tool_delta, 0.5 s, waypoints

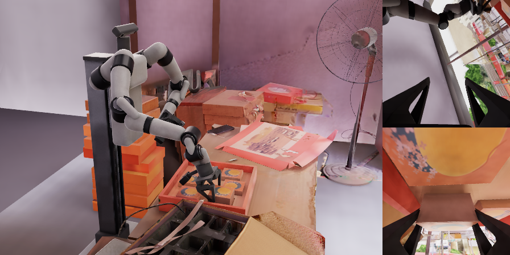R 89 763 1360, 36 93 -9, 29 -2 96, 80. L -64 602 1741, 43 -39 -81, 77 63 10, 68. Camera 824, 0 34 94, 100 0 0

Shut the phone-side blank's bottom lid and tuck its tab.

R501500508500502500496 L500500501501500500502
